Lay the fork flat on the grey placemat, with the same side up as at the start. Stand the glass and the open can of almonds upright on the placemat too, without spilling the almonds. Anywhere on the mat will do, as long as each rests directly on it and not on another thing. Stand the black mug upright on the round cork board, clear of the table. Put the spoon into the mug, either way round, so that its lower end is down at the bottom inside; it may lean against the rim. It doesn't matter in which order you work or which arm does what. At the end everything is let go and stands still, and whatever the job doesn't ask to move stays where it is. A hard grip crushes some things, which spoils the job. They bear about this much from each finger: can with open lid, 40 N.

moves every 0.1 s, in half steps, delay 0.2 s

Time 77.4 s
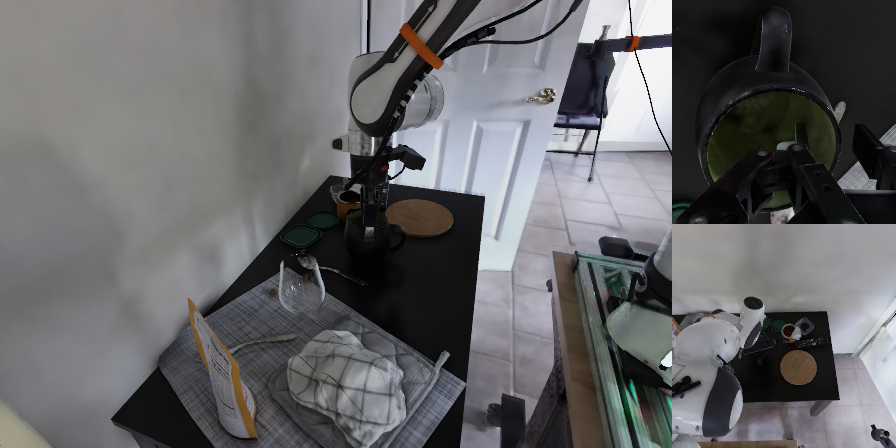C533 R516615407499598478498478402037e593474373

R503500499501502498473
R502500501501502498482
R502498501501502498491
R502496501501502498492
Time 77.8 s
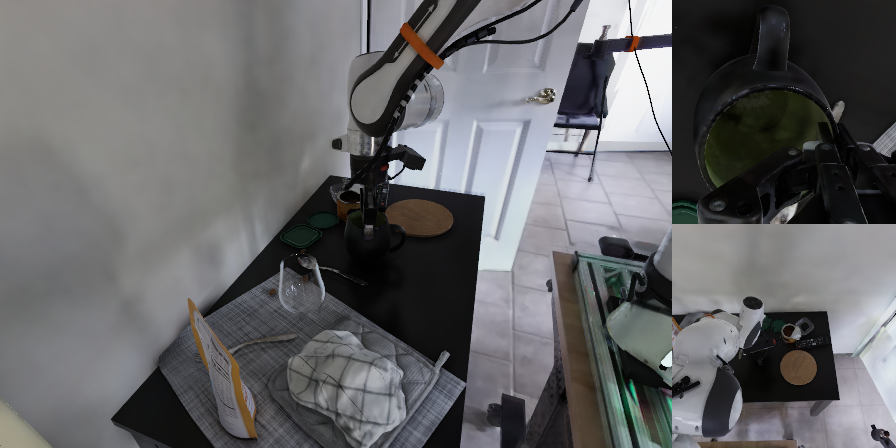C533 R516615407499598478498478402008e594474373

R502492501499502497492
R502472501499502497492
R503452499
R503434499
R500422500
R498428499
R498438499
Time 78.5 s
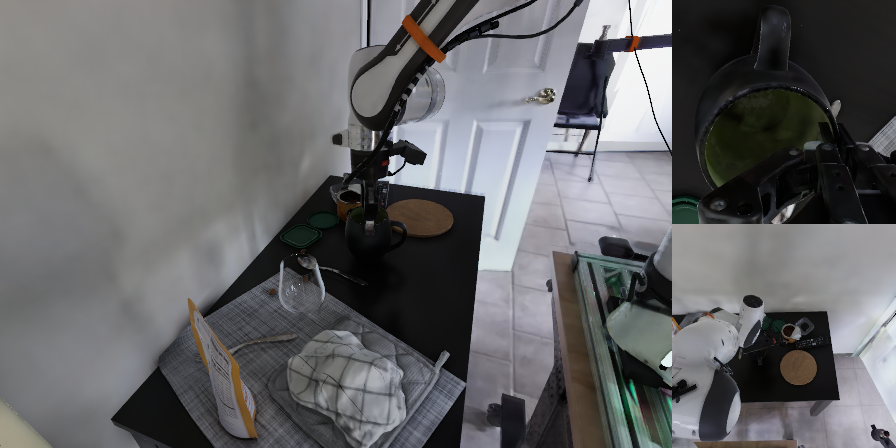C533 R516610407499598478498478402007e595472371

R500458500
R500474500
R500484500
R500488500
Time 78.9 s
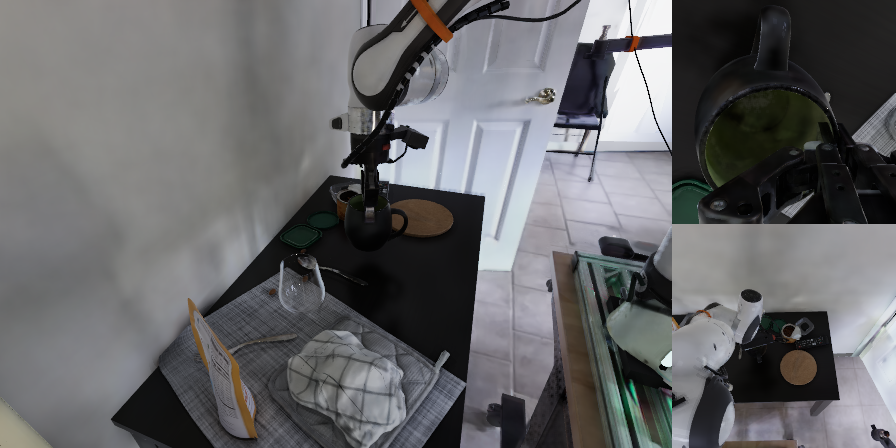C533 R516604407499598479498479402007e598470368

R499488502
R497486501
R496488505
R496490505
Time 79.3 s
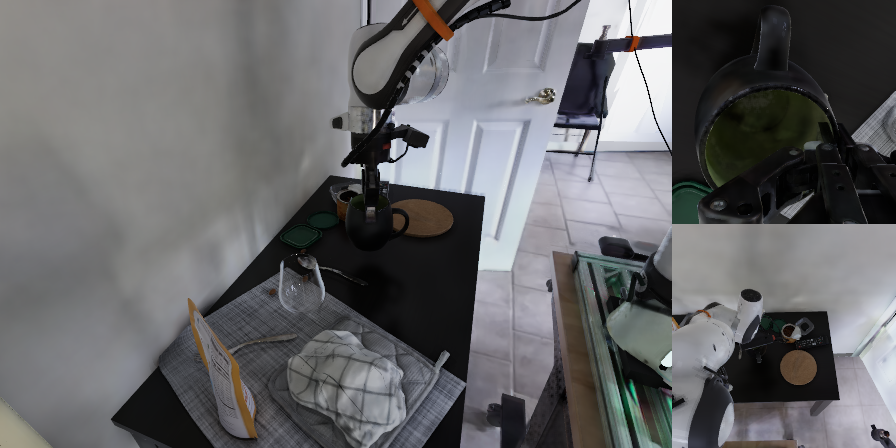C533 R517604407500598478497478403007e599470368

R496496505
hold
R501504503
R501504503
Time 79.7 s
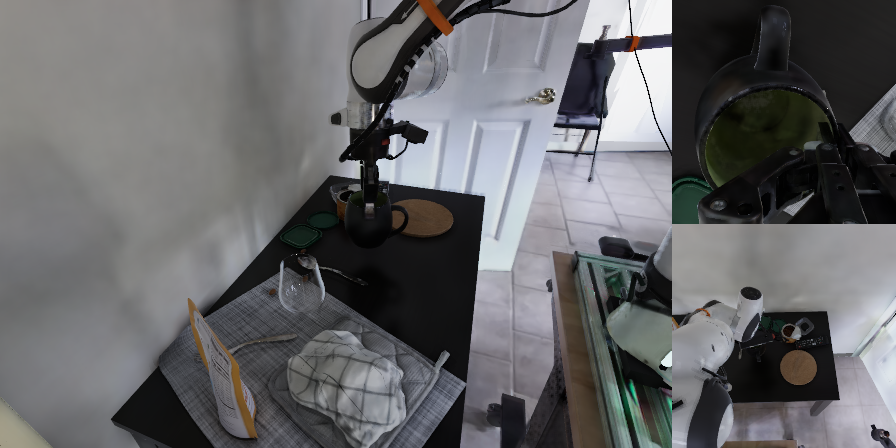C533 R516602407500598478497478403007e599470368

R501504503
R499504502
hold
hold
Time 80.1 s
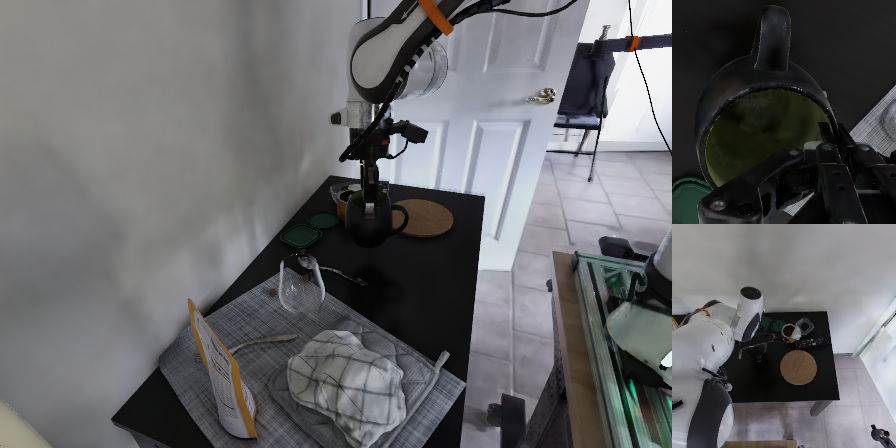C533 R516602407500598478497478402007e599470368

hold
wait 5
R517500526502506501492
R538500550502512501492
R570502589504520502492
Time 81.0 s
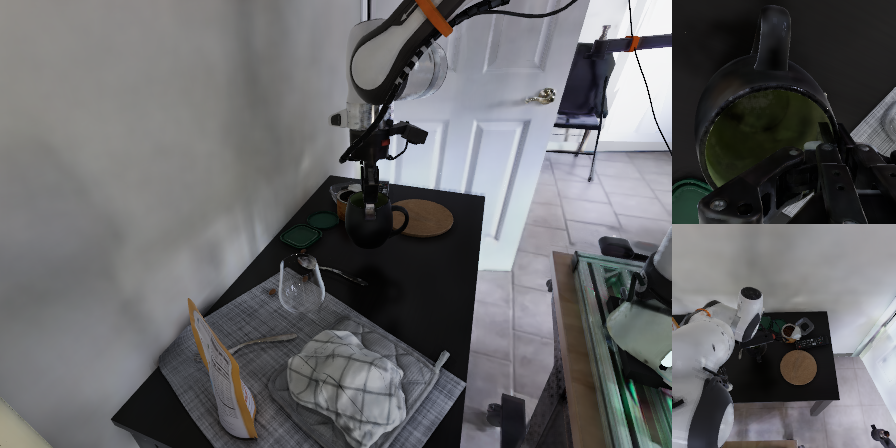C533 R517602407500598478497478403007e599470369

R596502615504526502492
R612504628506528502492
R618504630506528502492
R614508622507528503492
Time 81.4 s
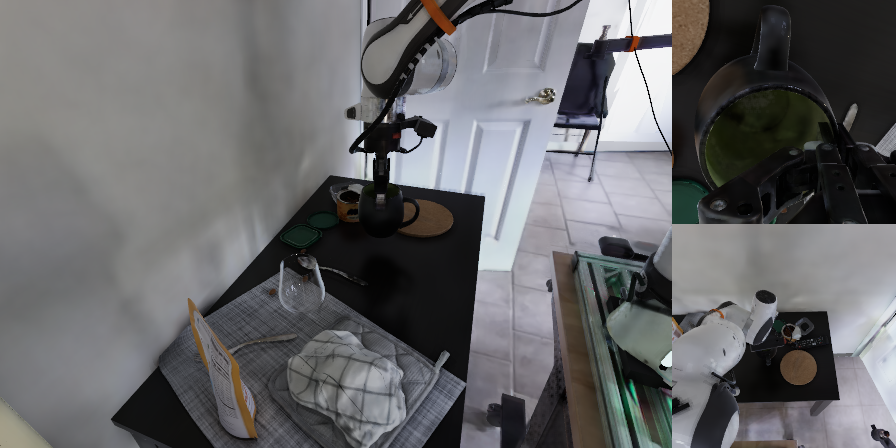C533 R527603423498598479483479404007e601470371

R608512617507528503492
R586524596507522503492
R567534579507514505492
R534542549505506504492
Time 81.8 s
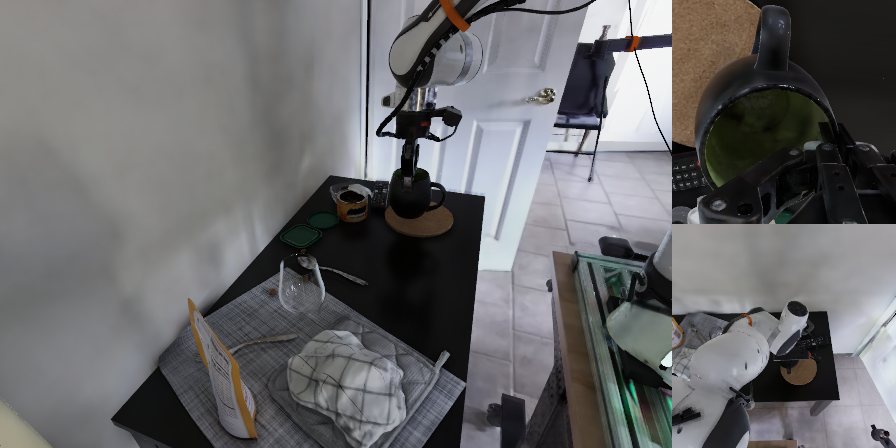C533 R545604442496598481467481408007e605470375

R509546525505500504492
R494540510502498505492
R487534505504496506492
R485524505504496506492
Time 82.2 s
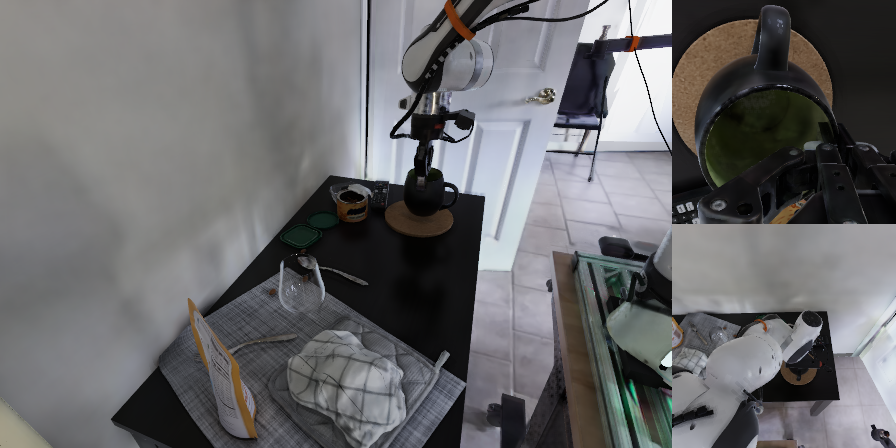C533 R551610448496598482462482409007e605472379

R485518505503496508492
R484510502503496508492
R484506502503496508492
R485504500503496508492
